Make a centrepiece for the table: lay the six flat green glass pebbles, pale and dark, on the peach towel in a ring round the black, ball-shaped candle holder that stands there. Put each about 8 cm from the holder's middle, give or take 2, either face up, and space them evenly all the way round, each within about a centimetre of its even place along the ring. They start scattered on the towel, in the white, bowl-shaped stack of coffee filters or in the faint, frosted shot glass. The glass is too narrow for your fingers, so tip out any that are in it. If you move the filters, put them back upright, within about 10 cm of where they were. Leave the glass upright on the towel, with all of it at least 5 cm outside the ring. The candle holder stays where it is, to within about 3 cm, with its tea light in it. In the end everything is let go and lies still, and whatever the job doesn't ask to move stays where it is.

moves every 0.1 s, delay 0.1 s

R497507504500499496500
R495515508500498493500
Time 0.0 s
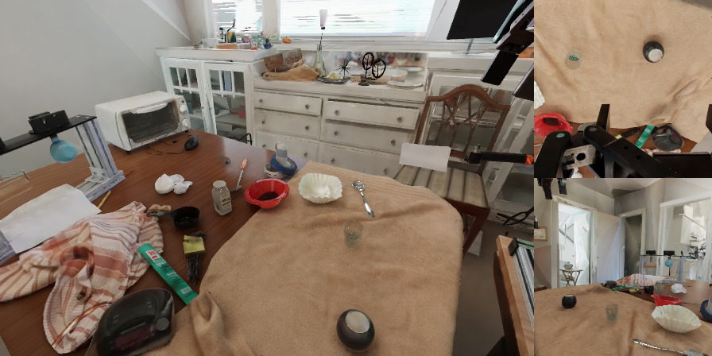C531 R568524327478598504467496406088e695478292

R491526514500496487500
R487533521500493483500
R484537525500492480500
R481536528500492478500
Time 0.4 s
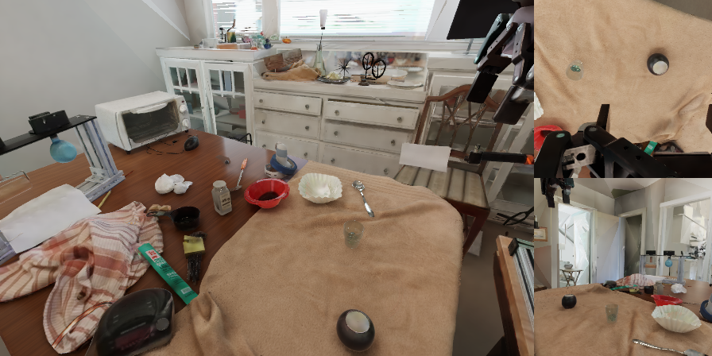C531 R566534330491600502471499404088e687473295

R480535530499492478500
R481534531499492477500
R482533531499492477500
R482532531499492476500
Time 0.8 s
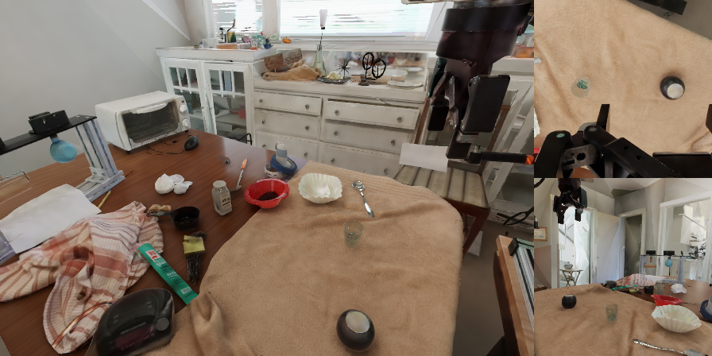C531 R561547337510599502478504403088e668465302

R482532530499492476500
R482532530499492476500
R481533530499491477500
R480533529499491477500
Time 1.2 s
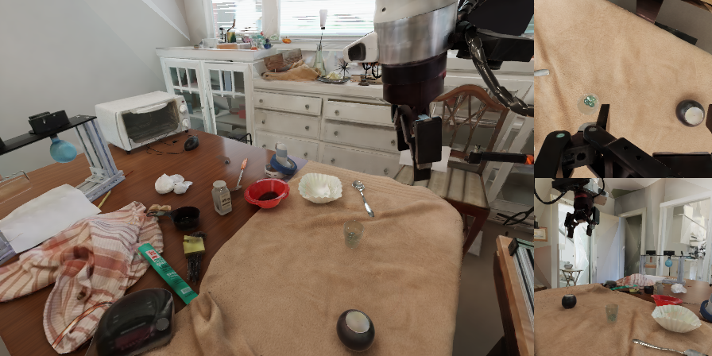C531 R557559344531595502486507401088e648463311

R480532529499492477500
R479532529499492477500
R479532529498492477500
R478533529498492477500
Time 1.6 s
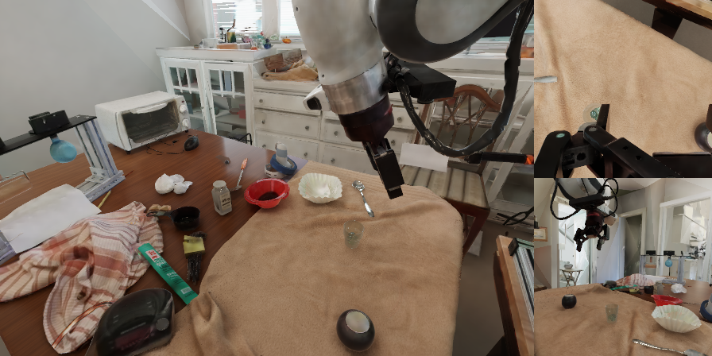C531 R553571351550587505495508400088e627466319

R478533529498492477500
R477533529499492477500
R476533528499492477500
R475533528499492477500
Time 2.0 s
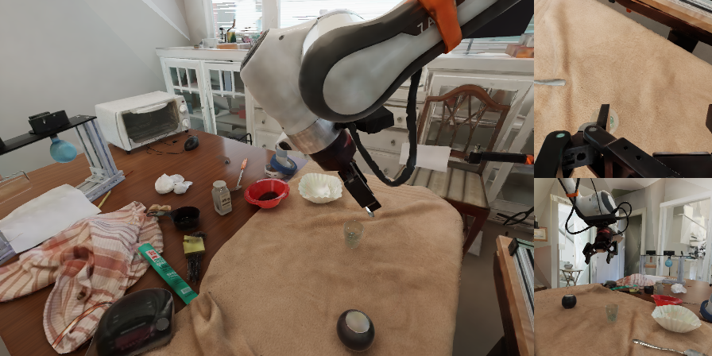C531 R550582358566575508504507400088e607477327

R475534527499493477500
R476534527499493478500
R479536527499494479500
R482537526500494481500
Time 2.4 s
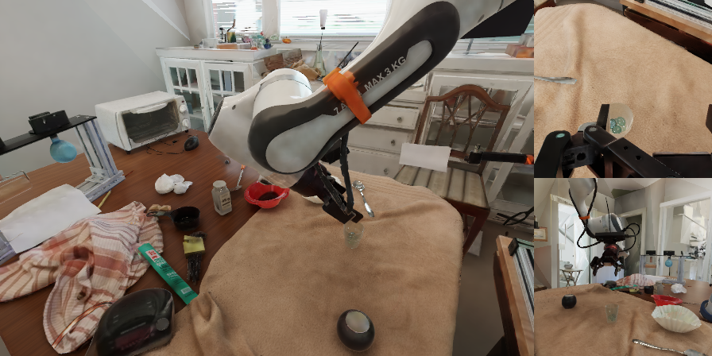C531 R546594364579560512512503401088e590493332

R487538524500495483500
R490536522500495485500
R492524517500496489500
R495519514501497492500
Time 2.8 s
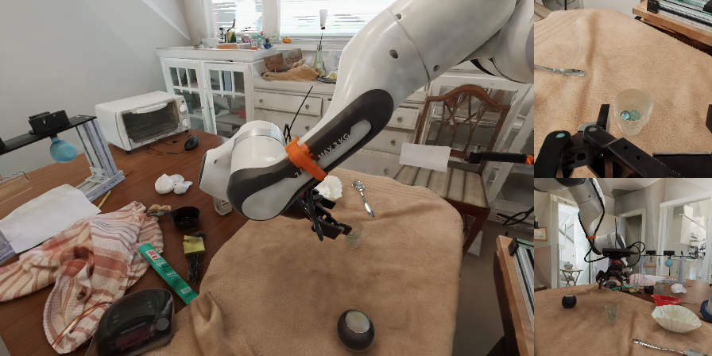C531 R545608369586548515517500401088e580509334

R497514512501498494500
R499511511501498495500
R500509510501498495500
R500505509501499496500
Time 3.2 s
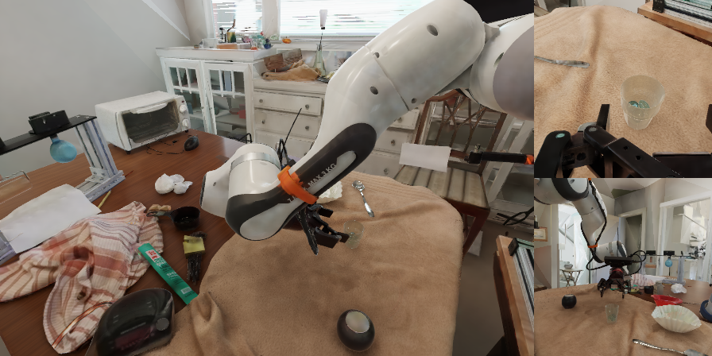C531 R545614371588545516518500402088e577516335

R500503508501499497500
R500502508
R500501507
R500503508
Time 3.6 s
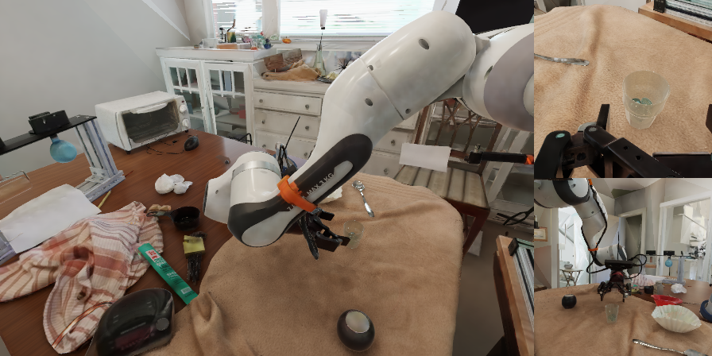C531 R546617371589543516518499402088e576518335

R500504508
R500505508
R499503508
R498501508
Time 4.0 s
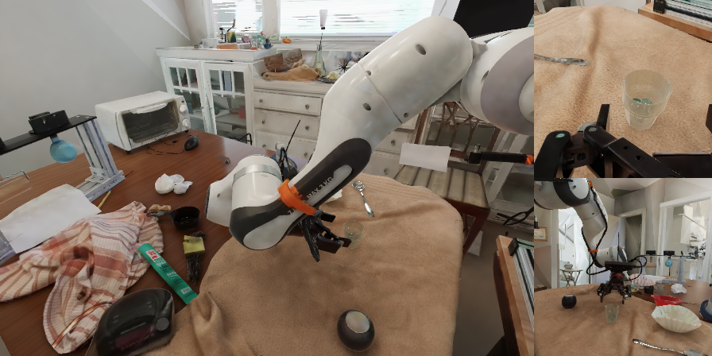C531 R548618371589542516518499402088e576519335

R497500508
R496499507
R496499507
R496499507
R496499506
R497500505
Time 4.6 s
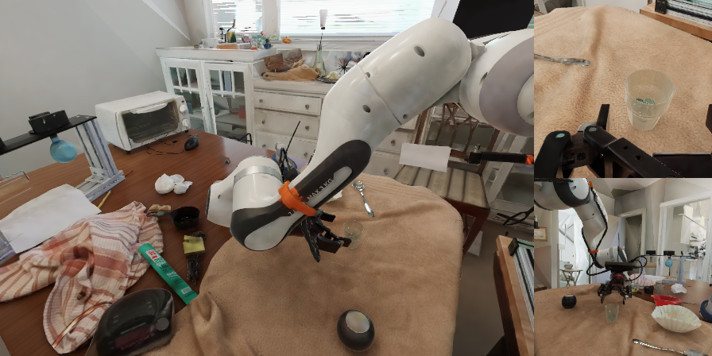C531 R547618373589542517518500402088e576519335

R497500503
hold
hold
hold
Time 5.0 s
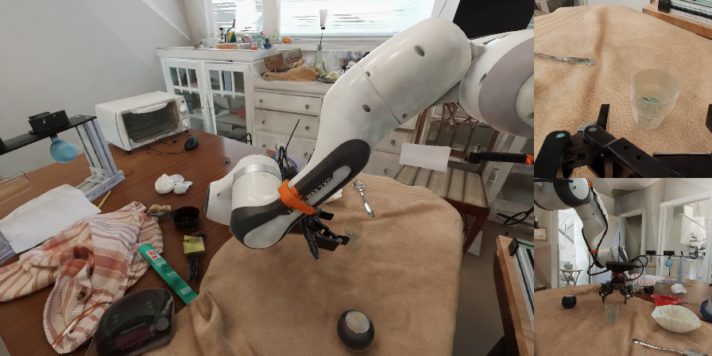C531 R547618374589543517519500402088e576520335

hold
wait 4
R507504499
R514508499
R522513501500500499492
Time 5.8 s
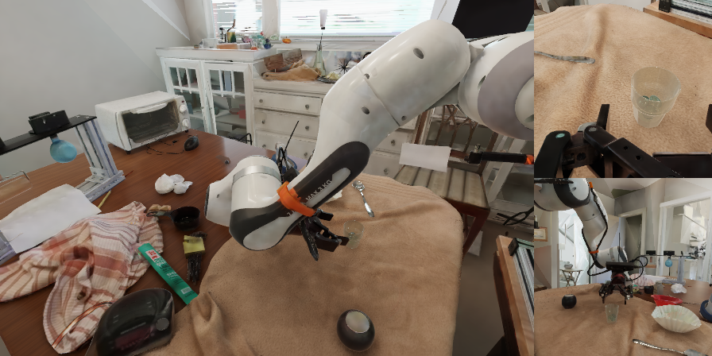C531 R547619374589542517519500402088e576520335

R530516502500500499492
R526512501500500500494
R525508501500500501494
R524504500500501501494
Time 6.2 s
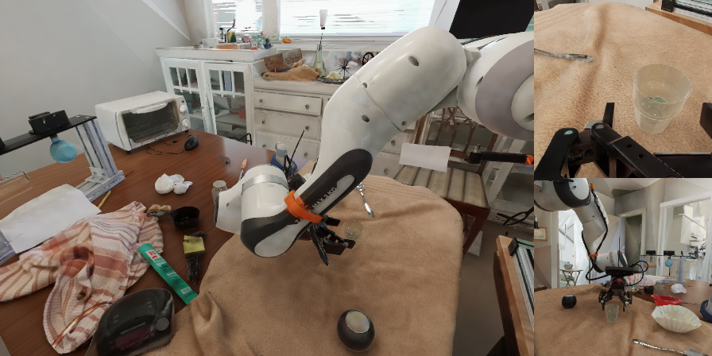C531 R552624375590541518520499402078e576520336

R520500499
R516497498
R511496497
R509495497502501502500
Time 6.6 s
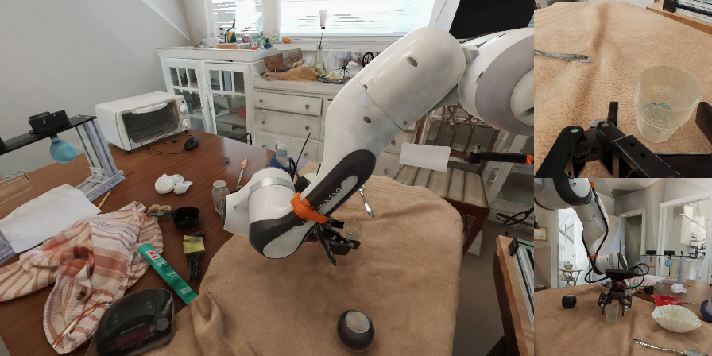C531 R555625375590540518520498402073e577519337

R508495496502501502460
R509496496501501502460
R509498496500501501460
R508500496500501500460
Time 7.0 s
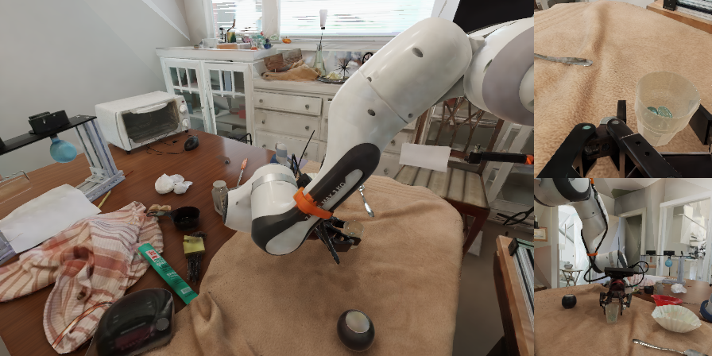C531 R556623375589542518520500402050e578516337

R505502497499500500460
R502502497499500499460
R500503498499500500460
R499503500500500500460
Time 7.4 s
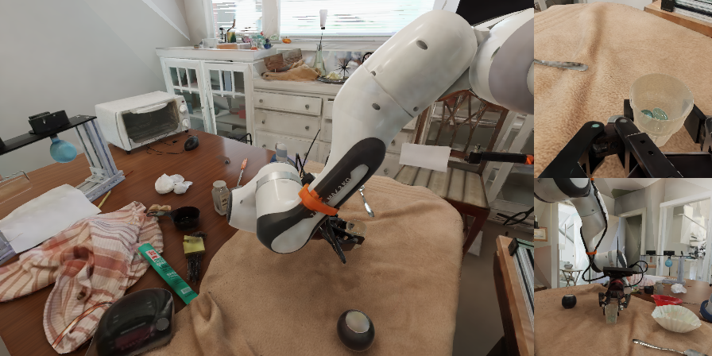C531 R557623374589542518519500402050e579514337

R499502500
R499502500
R498502500
R498502500
R498497500
R499492500
R499484500
R499476501
R499477501
R501479501
R503484500
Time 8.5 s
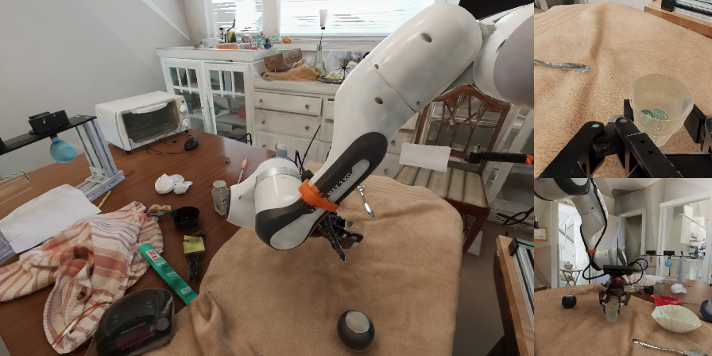C531 R556621375588544518520501402050e579512337

R505487499
R505489499499500497490
R504489499
R503489500
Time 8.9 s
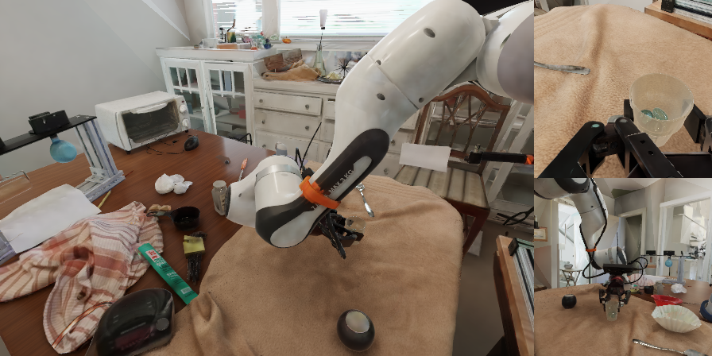C531 R557620375588543518519501402050e580511337

R502491500
R501494500
R501497500
hold
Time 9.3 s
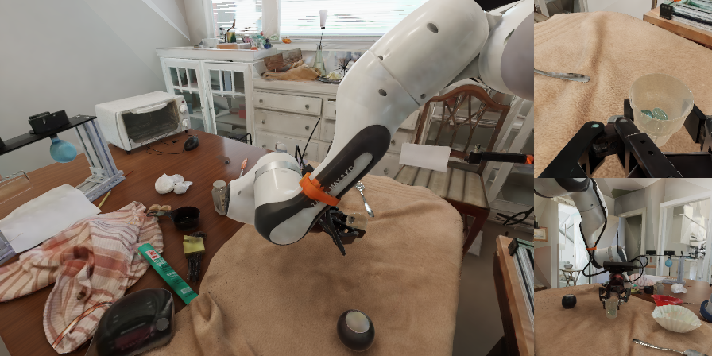C531 R557617375589542517519500402050e580510337

hold
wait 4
R503501500503501501490
R507501501506503501490
R515501502512505502490
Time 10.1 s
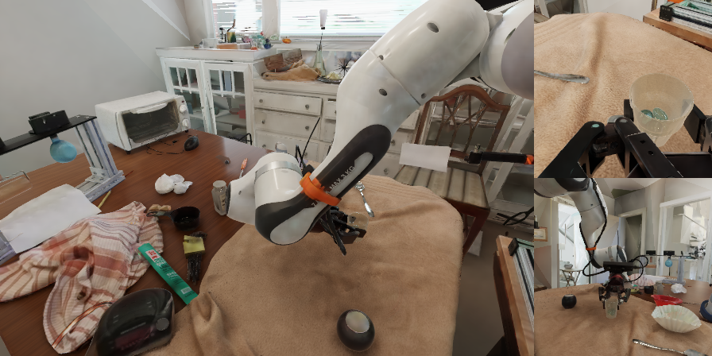C531 R558617374589541517519500402049e580510337

R522502503517508504490
R528502504521509506490
R531503504523510507490
R533503503524511508490
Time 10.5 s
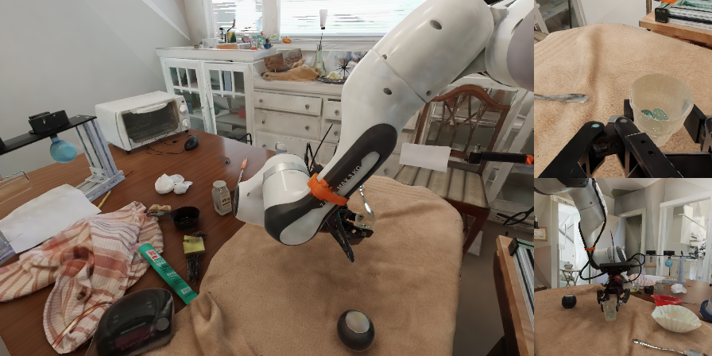C531 R565617375590539517511517402049e582507337

R534503502524511508490
R534503501524511508490
R532503500524510508490
R523503499518508507490
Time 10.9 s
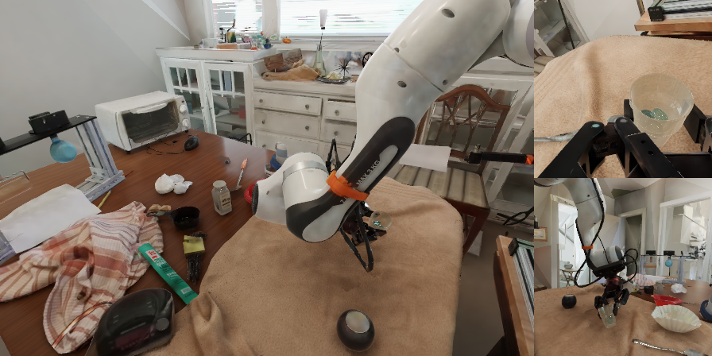C531 R575618377591539517501538408049e585502336

R520503499517507507490
R517503499515507507490
R515503500515506507490
R513503500513506506490
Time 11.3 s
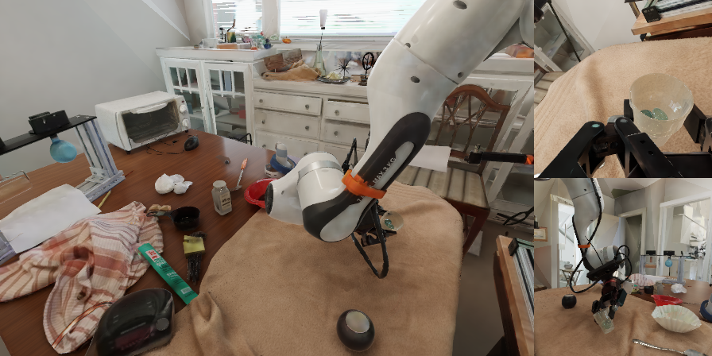C531 R581618377590539517494551414049e587498335

R510503500511505506490
R509503500510504506490
R508503500510504505490
R508503500510504505490
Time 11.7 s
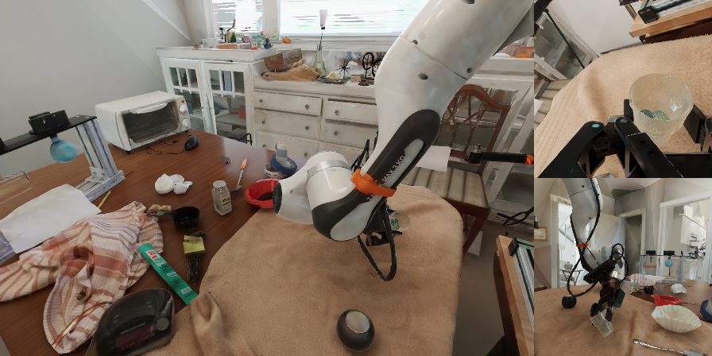C531 R585618377590539517490558419049e588496335

R507503501509504505490
R504504501524510508490
R501503501538517511490
R498503500549522513490
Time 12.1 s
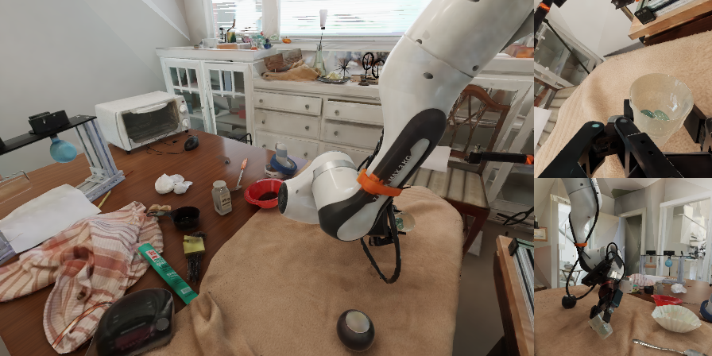C531 R587618378590539518483572432049e589495333

R497504498554525515490
R496504497556526516490
R497504497557527516490
R497504497551525514490
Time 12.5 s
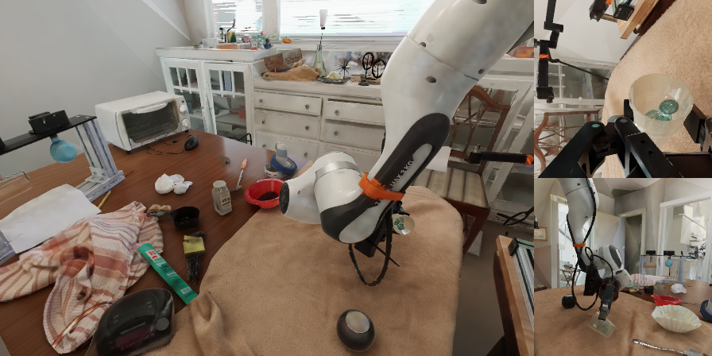C531 R587618378590539519463592485049e588494329

R497504498545522513490
R496505498539519512490
R496506499536518511490
R497507499533517510490
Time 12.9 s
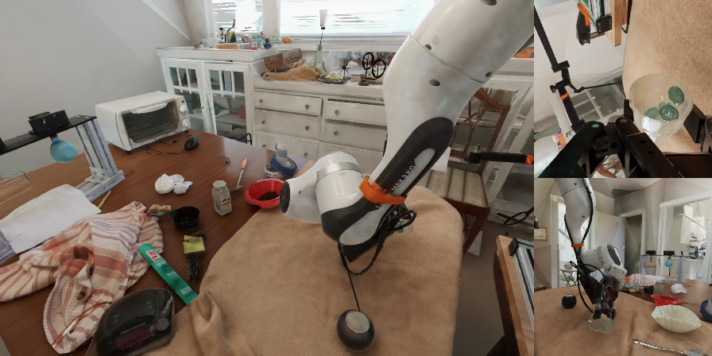C531 R587617378590539518457585531049e587494326

R496507499531516510490
R496508499528514509490
R496509499526513509490
R496509500518509507490
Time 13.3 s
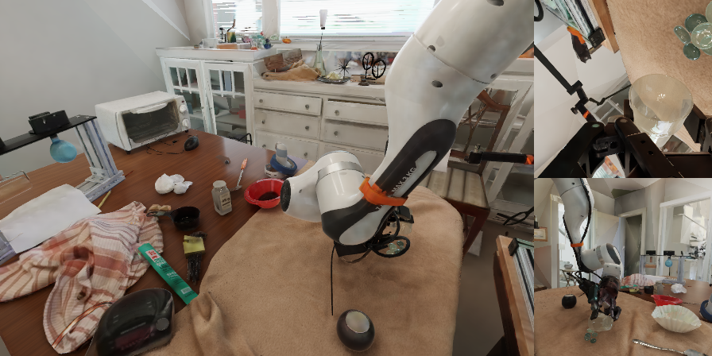C531 R587616377590540518458569559049e587494323

R496509500511506505490
R495509500506504504490
R495510500504503504490
R495509500503503504490
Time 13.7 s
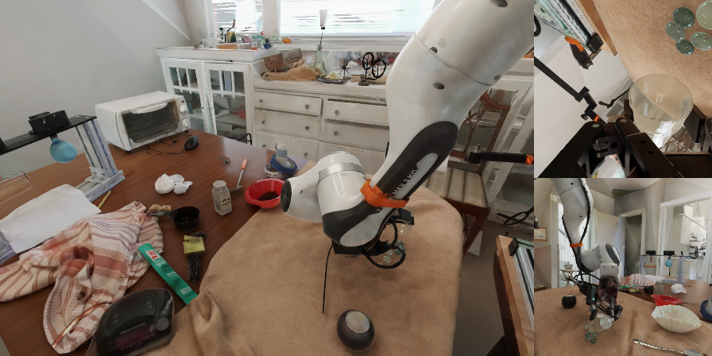C531 R588616377590540518459564565049e586494322

R495509500502502503490
R496507501502502502490
R497505501
R497503501
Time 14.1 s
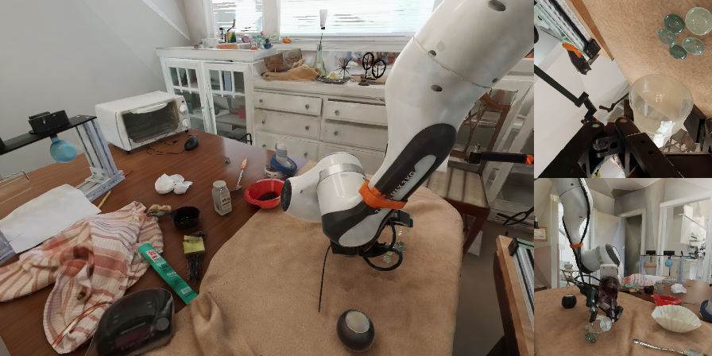C531 R587618377589542517459562567049e586495322

R497501501
R497500501
R497499501
R498499501
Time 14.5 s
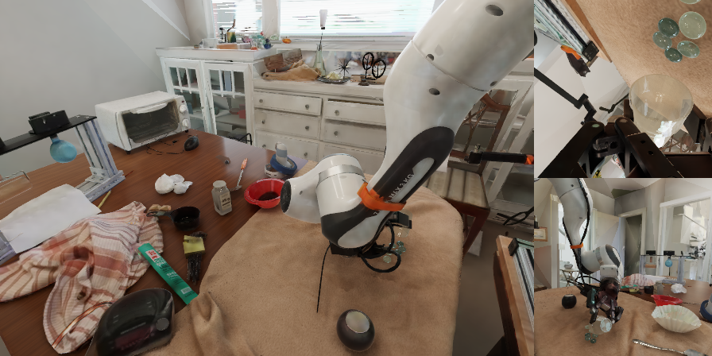C531 R586619377589542517458561568049e585495321

hold
hold
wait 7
R501499499479490496490
R501499499459481492490
